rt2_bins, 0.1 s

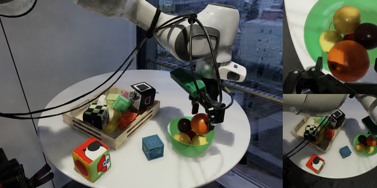R 690 -256 106, -1 0 -100, 46 89 0, 88. Camera 184 -486 492, 62 62 -48, 71 -70 0

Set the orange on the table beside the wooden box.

0 128 128 126 128 128 128 0
